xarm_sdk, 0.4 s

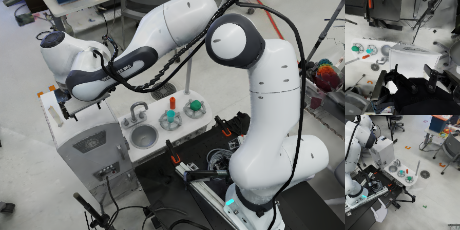R 508 399 473, 0 0 -100, -16 99 0, 88. Camera -112 362 1240, 51 -26 -82, -45 -89 0
arm.set_servo_cartesian([508.4, 398.9, 472.6, 179.9, 0.0, -170.6])
arm.set_gripper_position(846)

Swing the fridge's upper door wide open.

arm.set_servo_cartesian([503.3, 396.2, 433.2, 179.9, 0.0, -170.6])
arm.set_gripper_position(327)
